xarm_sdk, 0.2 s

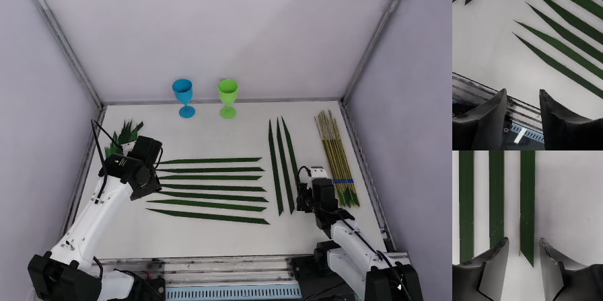R 228 -307 38, 72 -4 -69, -8 -100 -3, 35. L 257 223 211, 40 19 -90, 30 -95 -7, 36. Camera -132 26 985, 54 -7 -84, -14 -99 -1
right.set_servo_cartesian([228.1, -307.2, 38.2, -177.5, -46.3, -6.5])
right.set_gripper_position(330)
left.set_servo_cartesian([256.5, 223.5, 210.5, -175.7, -26.0, 15.8])
left.set_gripper_position(336)

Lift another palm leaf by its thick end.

right.set_servo_cartesian([228.9, -308.5, 36.0, -178.2, -46.9, -6.7])
right.set_gripper_position(336)
left.set_servo_cartesian([255.5, 228.4, 215.5, -174.1, -26.7, 16.1])
